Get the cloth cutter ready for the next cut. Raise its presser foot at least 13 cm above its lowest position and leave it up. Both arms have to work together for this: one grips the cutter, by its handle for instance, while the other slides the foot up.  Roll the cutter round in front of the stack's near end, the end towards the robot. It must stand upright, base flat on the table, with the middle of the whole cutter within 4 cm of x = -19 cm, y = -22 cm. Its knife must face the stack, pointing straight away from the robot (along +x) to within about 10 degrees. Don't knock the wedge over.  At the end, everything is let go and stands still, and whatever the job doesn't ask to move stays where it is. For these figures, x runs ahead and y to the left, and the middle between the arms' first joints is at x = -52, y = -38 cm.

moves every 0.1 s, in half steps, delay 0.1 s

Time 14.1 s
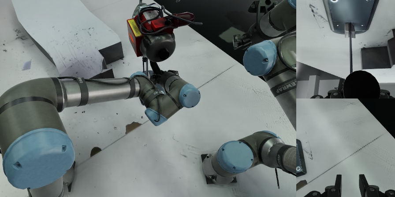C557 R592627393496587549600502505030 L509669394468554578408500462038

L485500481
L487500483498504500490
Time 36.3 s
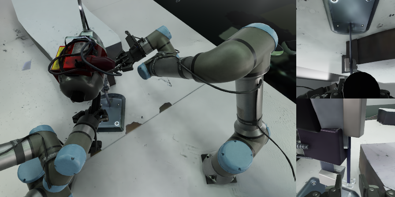C557 R452671403415539464461500592029 L442669346495554584400500494038

L498498500500500500525
L498498500500500500525
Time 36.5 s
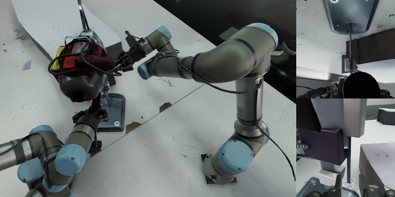C557 R452671403415539464461500592029 L442669346495554584400500494038

L500498500500500500525
L502500498500500500514
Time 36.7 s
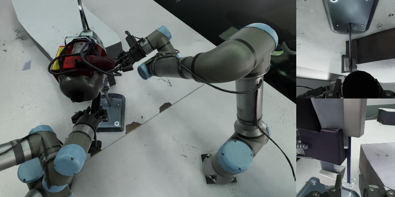C557 R452671403415539464461500592029 L442669346495554584400500494055

L503494490
L501486480
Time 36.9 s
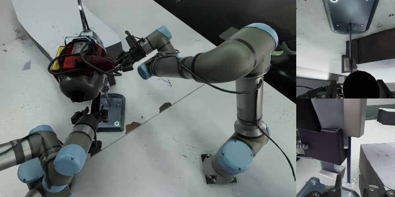C557 R452671403415539464461500592029 L442669346495554584400500494062

L502474464
L503468452
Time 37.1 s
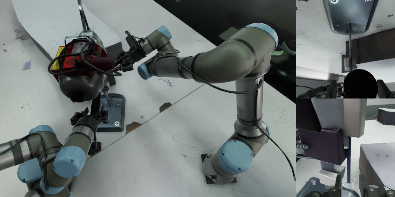C557 R453671403415539464461500592029 L442668344495554584400500494062

L504462444
L504462444
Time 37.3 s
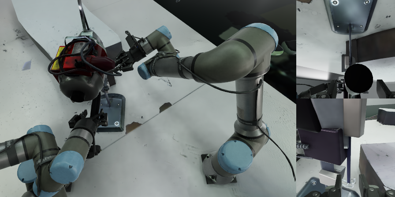C557 R453671403415539464461500592029 L443665339495554584400500494062

L503468454
L502476466
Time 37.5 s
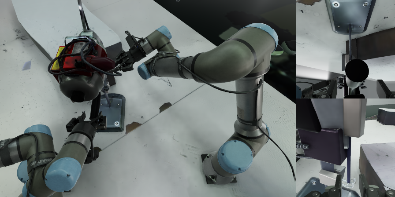C557 R453671403415539464461500592029 L443661334495554584400500494062

L501488484
L501494492
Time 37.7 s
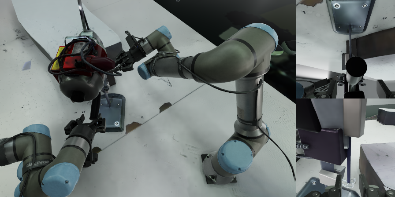C557 R453671403415539464461500592029 L443660331495554584400500494062

hold
hold
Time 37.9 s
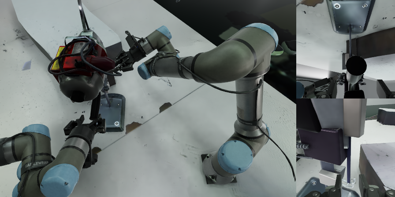C557 R453671403415539464461500592029 L443659331495554584400500494062

hold
hold
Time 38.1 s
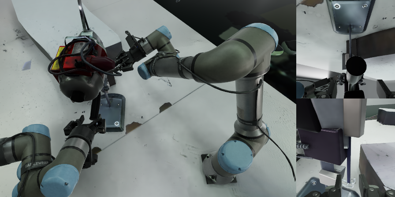C557 R453671403415539464461500592029 L443659331495554584400500494062

hold
hold
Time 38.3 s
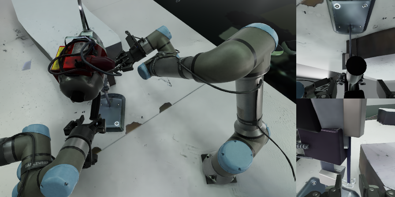C557 R453671403415539464461500592029 L443659331495554584400500494062

hold
hold
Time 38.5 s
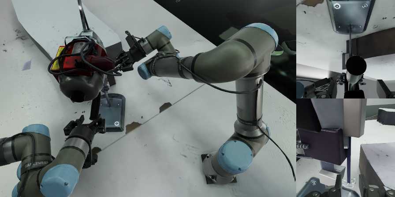C557 R453671403415539464461500592029 L443659331495554584400500494062

hold
hold
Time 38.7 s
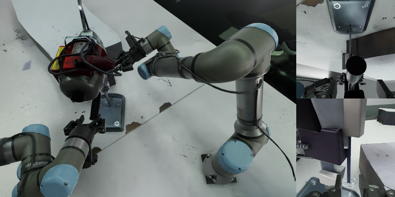C557 R453671403415539464461500592029 L443659331495554584400500494062

hold
hold
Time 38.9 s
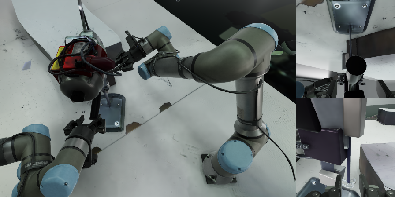C557 R453671403415539464461500592029 L443659331495554584400500494062

hold
hold
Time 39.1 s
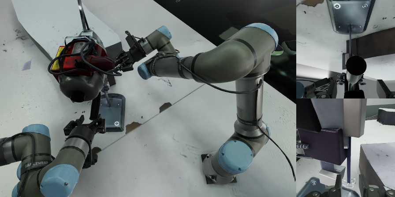C557 R453671403415539464461500592029 L443659331495554584400500494062

done
